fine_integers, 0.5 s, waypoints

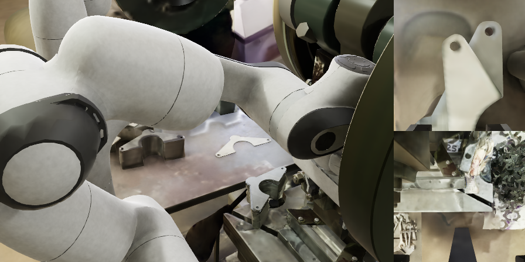R 334 -226 310, 1 1 -100, -2 -100 -1, 78. L 188 535 94, 0 2 -100, -4 -100 -2, 40. Camera -148 -672 906, 36 73 -58, 90 -45 -1
33403,-22636,31000,-31331,237,-176,7785,18798,53493,9449,-31204,637,51,4007

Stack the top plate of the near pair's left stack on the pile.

33400,-22636,30996,-31330,237,-174,7785,17898,53207,9113,-31205,442,44,3955
